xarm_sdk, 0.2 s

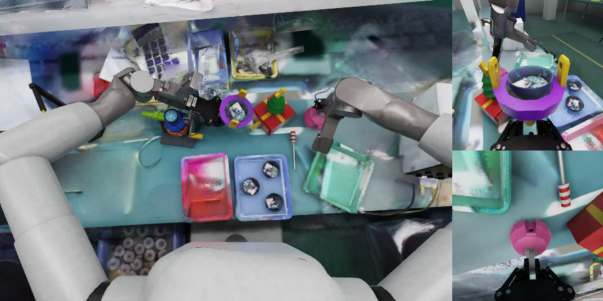R 492 -295 85, 32 -12 -94, 33 94 -1, 9. L 425 16 178, -24 -90 -36, -97 26 0, 20. Camera 138 3 855, 27 4 -96, 1 -100 -4
right.set_servo_cartesian([491.8, -294.8, 85.3, -179.6, 19.7, 160.6])
right.set_gripper_position(109)
left.set_servo_cartesian([425.3, 16.5, 177.6, -179.9, -69.0, -105.1])
left.set_gripper_position(241)

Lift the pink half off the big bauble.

right.set_servo_cartesian([495.1, -295.1, 84.5, -179.8, 20.0, 160.4])
right.set_gripper_position(0)
left.set_servo_cartesian([425.4, 16.5, 177.6, -179.9, -69.0, -105.1])
left.set_gripper_position(0)
